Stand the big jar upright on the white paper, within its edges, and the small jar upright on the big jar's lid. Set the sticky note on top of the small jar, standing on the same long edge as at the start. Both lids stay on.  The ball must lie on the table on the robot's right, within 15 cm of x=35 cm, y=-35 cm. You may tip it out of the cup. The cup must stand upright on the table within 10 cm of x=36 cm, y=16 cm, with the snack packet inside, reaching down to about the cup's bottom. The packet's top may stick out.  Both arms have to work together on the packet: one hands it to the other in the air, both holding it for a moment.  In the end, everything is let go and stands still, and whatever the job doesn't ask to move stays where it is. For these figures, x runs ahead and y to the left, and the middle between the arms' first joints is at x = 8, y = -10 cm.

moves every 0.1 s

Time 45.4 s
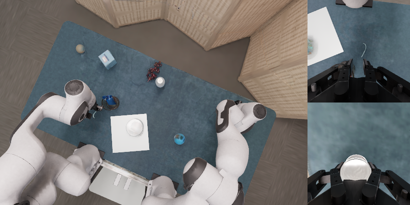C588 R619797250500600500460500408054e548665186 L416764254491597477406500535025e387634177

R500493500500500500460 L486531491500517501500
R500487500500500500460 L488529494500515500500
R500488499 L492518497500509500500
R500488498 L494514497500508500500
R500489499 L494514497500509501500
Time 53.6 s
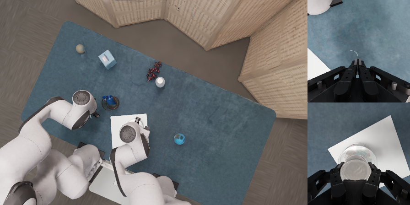C588 R472780227500600500460500408054e504636152 L408782250482597481427500569002e388634188

R500500500500500500524
R500500500500500500524 L507496496
R500500500500500500518 L514492491
R500500500500500500510 L522488486
L525487484
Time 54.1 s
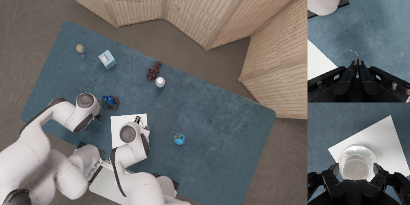C588 R472780227500600500460500408078e504636152 L413779247482597482427500569002e385634184

R500490500 L526487483
R500481500 L526487483
R501469499 L525487483
R501466498 L526487484
R507468498 L526487483
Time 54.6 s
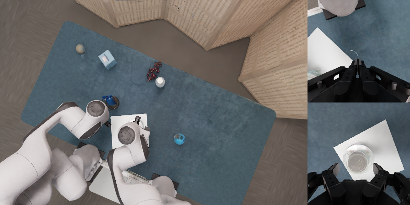C588 R472768227500600500460501408078e506634141 L428771237482597482427500569002e379635178

R513471497 L526487483
R525483497 L526487484
R532492497 L526487485
R534501496 L527487486
R533501497 L528487486
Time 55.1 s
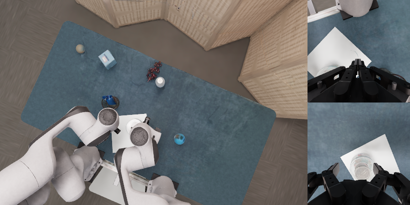C588 R486761226500600500460500408078e509633131 L441765230482597482427500569002e378636177

R532502497 L529489489
R533504498 L530491491
R533505498 L532494496
R533504498 L533495499
R533504497 L533497504
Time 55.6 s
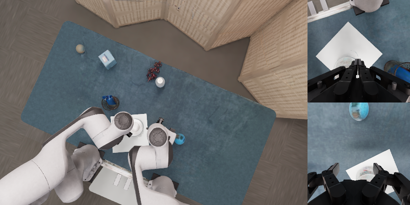C588 R502763226500600500460500408078e511633130 L456761226483597482427500569002e384634181

R532504497 L532499506
R518503498 L520500504
R516502499 L517502504
R516502499 L517502504
R522503498 L522503506
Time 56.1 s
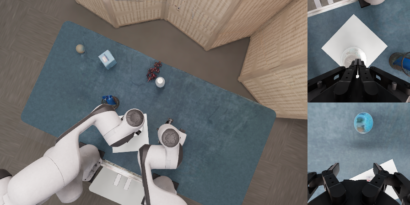C588 R516765225500600500460500408078e512633130 L468760229482597482427500569002e395633185

R513502499 L514503503
R507502500 L506506501
R508502500 L502509500
R511502499 L503511500
R509502499 L504510501
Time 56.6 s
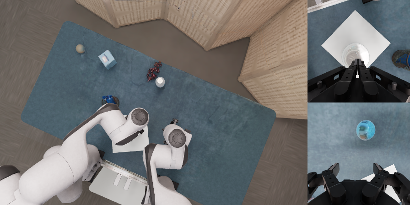C588 R521766224500600500460500408078e513633130 L471764230482597482427499569002e400634188

R505502500 L504506500
R503502500 L502506500
L501508500
L501510500
L502507500
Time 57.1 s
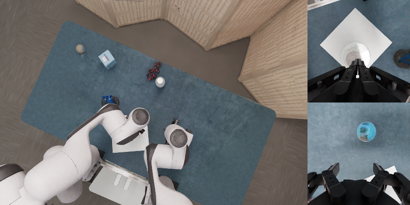C588 R522766224500600500460500408078e513633131 L471766230482597482427499569002e403634189

L502503500
hold
hold
hold
L500502500
L500503500
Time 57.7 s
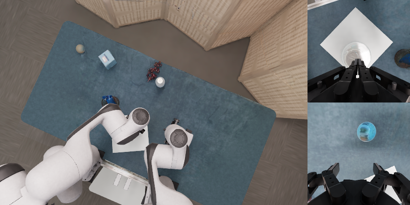C588 R522766224500600500460500408078e513633131 L472767230482597481427500569002e403634189

L500503500
hold
L500500500500500500524
L500500500500500500524
L500500500500500500521
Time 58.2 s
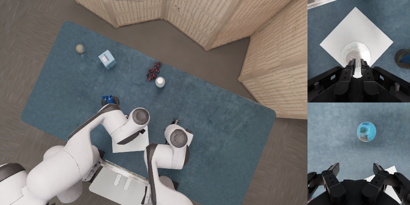C588 R522766224500600500460500408078e513633131 L472768230482597481427500569018e404634189

L500500500500500500512
L500500500
L501500500
L501490500
L500480500
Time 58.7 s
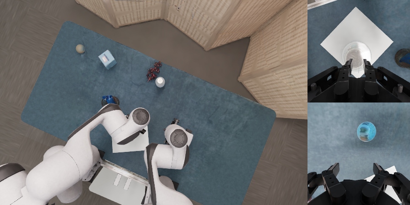C588 R522766224500600500460500408078e513633131 L472767230482597481427500569026e404634189

L497469504
L494467508
L490471515
L488475519
L486477523
